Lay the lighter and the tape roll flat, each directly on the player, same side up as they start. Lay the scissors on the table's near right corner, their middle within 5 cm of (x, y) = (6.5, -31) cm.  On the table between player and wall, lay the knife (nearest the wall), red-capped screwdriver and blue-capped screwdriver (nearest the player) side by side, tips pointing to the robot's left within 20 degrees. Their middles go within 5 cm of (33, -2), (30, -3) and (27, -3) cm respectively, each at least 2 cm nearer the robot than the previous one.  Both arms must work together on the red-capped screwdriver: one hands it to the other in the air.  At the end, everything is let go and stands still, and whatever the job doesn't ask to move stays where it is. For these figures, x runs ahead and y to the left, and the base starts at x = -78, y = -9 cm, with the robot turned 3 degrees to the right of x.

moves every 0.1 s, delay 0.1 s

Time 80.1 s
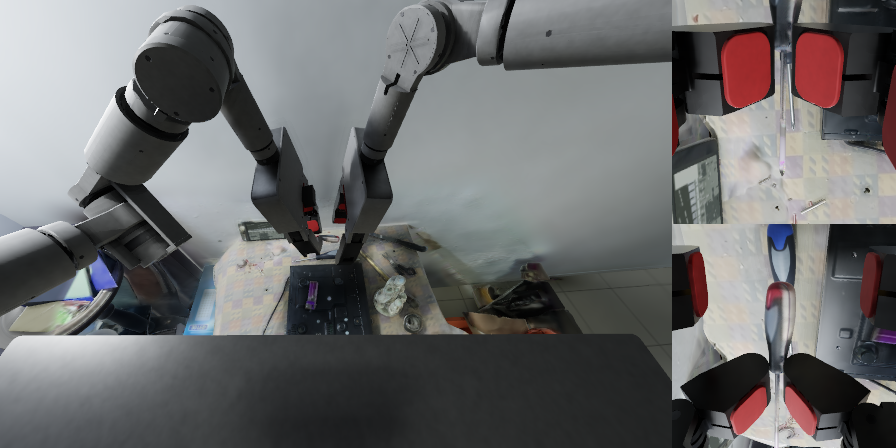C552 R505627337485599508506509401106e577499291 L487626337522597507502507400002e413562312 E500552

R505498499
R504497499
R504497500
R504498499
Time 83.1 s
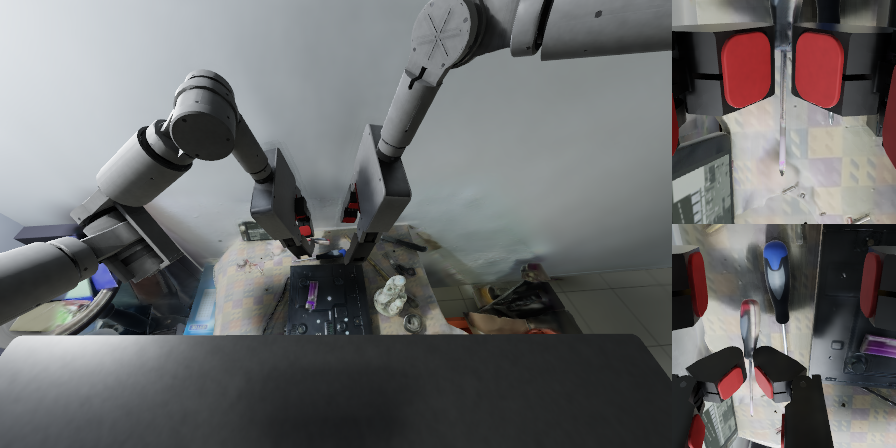C552 R510625335485599508506509401106e584497291 L481642345522597509503509400002e405573311 E500552

L500506500
L499512500
L500513501
L500514501
L500510500
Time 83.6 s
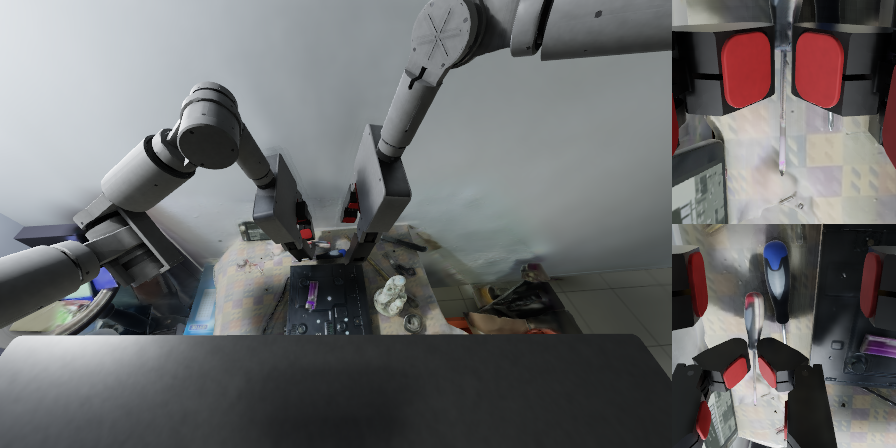C552 R510625335485599508506509401106e584497291 L481647345522597509503509400002e404576310 E500552

L499506500e502510497
L500502500500501500514e504508497
L500500500500500500514
L500499500500500500527
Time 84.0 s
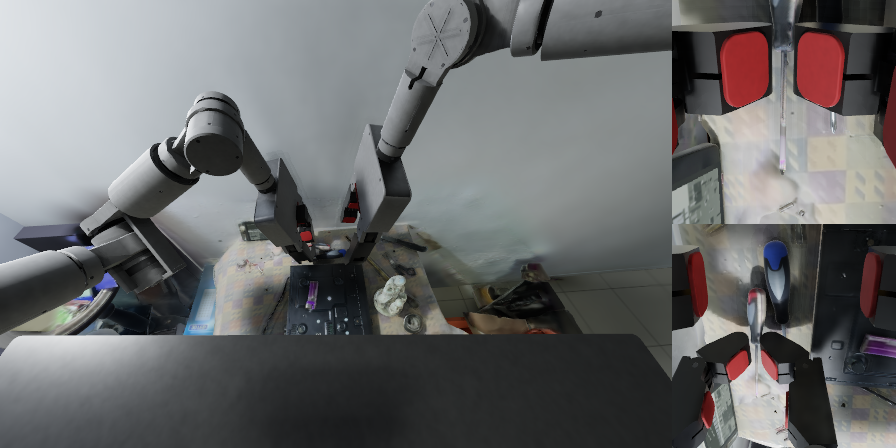C552 R510625335485599508506509401106e584497291 L481649345522597509502509400006e405578309 E500552

L499498500500500500527
L500496500
L500495500
L500490500500500500513
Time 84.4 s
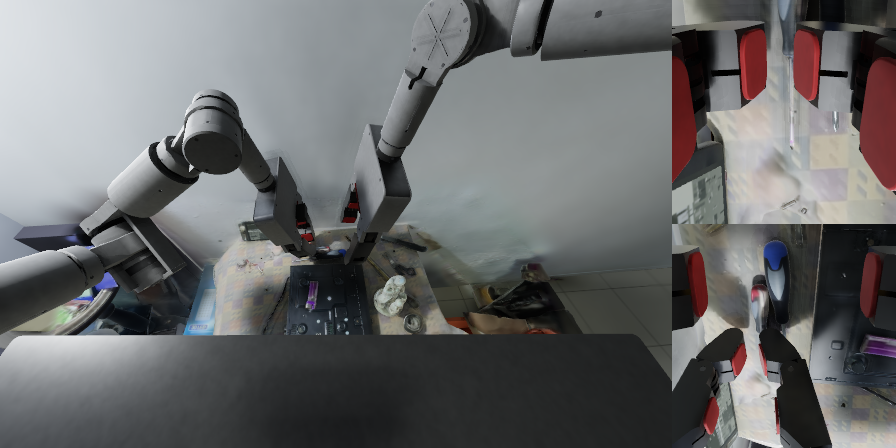C552 R510625335485599508506509401106e584497291 L481648345522597509502509400011e405577310 E500552

L500486500500500500524
L500486500
L500490500
L498490498500500500517
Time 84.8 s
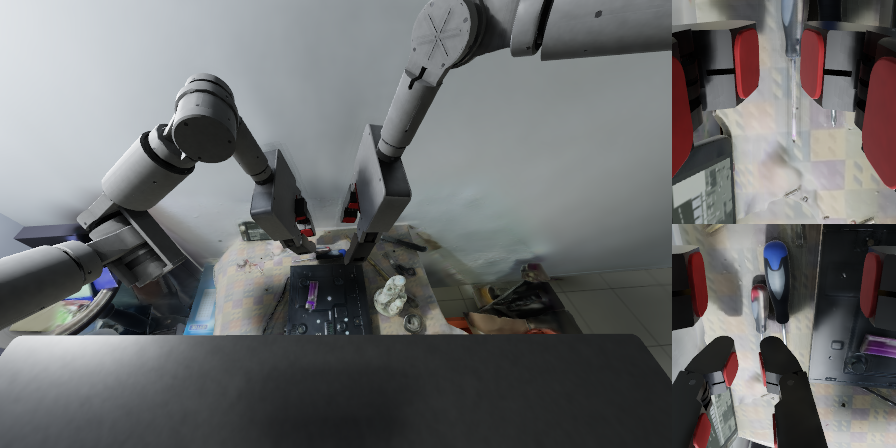C552 R510625335485599508506509401106e584497291 L481642345523597510502509400016e406574311 E500552

L496488496500500500527
L495488495
L495488495500500500508
L495487495500500500516
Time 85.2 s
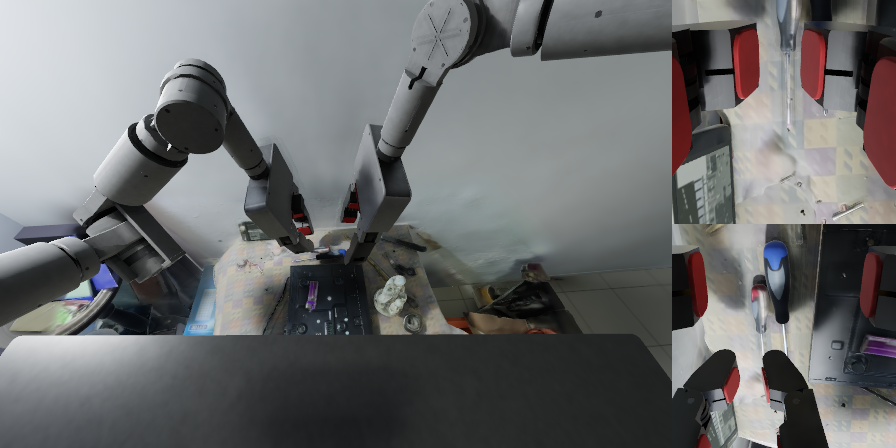C552 R510625335485599508506509401106e584497291 L479638343523597509502509400056e406572311 E500552

L495487496
L497493498
L495495497500500500540
L492492495500500500540
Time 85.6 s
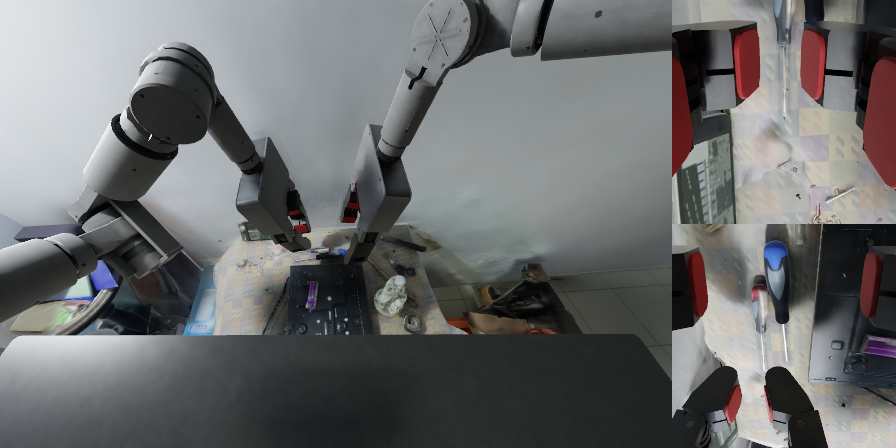C552 R510625335485599508506509401106e584497291 L478634342523597509502509400058e405571312 E500552

L490491495500500500529
L489492496500500500540
L493495498500500500507
L498498499500500500513
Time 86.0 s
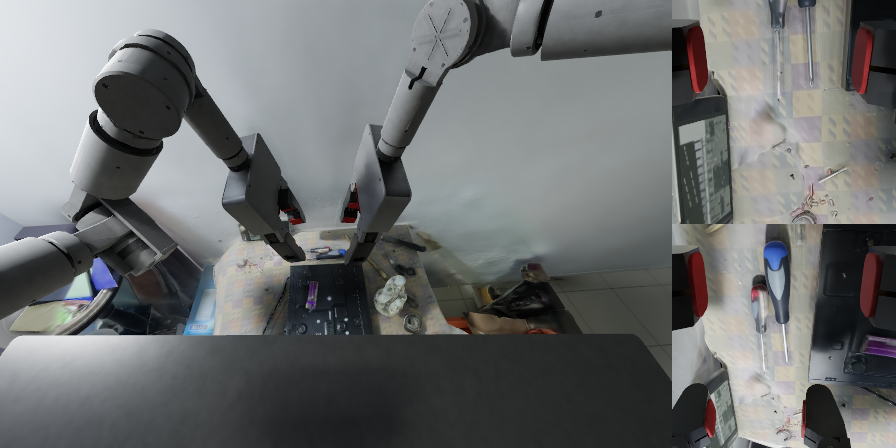C552 R510625335485599508506509401106e584497291 L474631340523597509502509400104e403570312 E500552

hold
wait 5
L492497499e492499501
L472487494498500497500e472497501
L451476490497500495500e450495499
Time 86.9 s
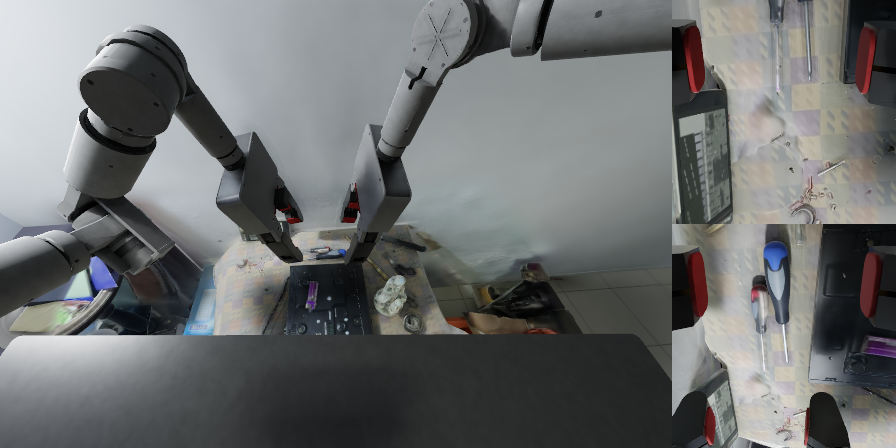C552 R510625335485599508506509401106e584497291 L471629339524597509502508400106e399569312 E500552

L440470487498500495500e441491495
L443471486500500496500e445490492
L461481490501501497500e463493492
L484493496e485498496
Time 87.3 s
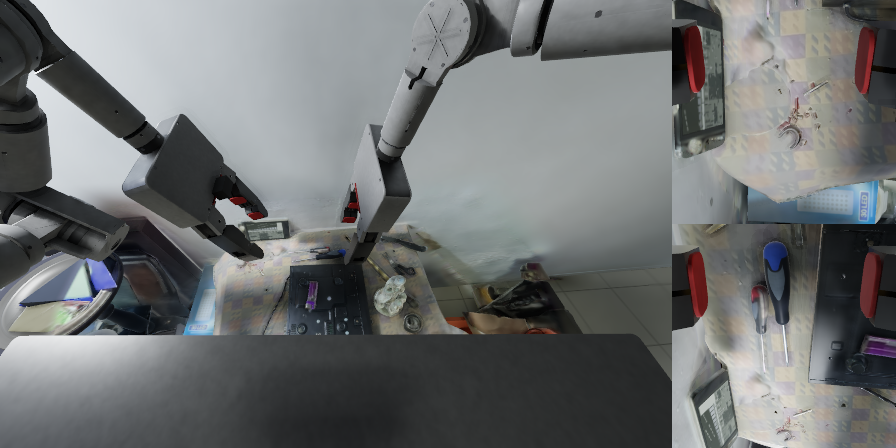C552 R510625335485599508506509401106e584497291 L448618334530595507503507400106e379566310 E500552

L497499499
hold
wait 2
R518504508500504499500e509498500
R562517525500513497500e527496501
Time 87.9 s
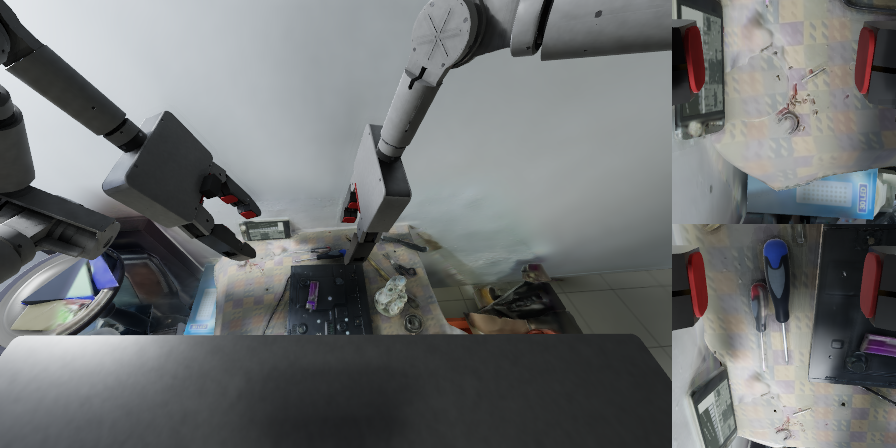C552 R512625336485599507504508400106e589497291 L446616334531595508503507400106e375566309 E500552

R611531534499522495500e547495501
R634537524497527495500e558497499
R621535505495526496500e554500496
R578524495496518498500e536501496
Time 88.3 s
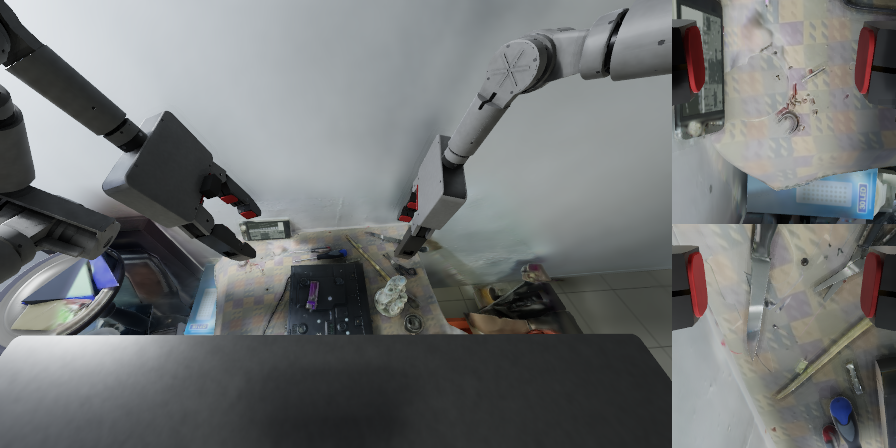C552 R565640346497600506469505405106e604496291 L446616334531595508503507400106e376566309 E500552

R528510495499507500500e515500497
R504501500
hold
hold
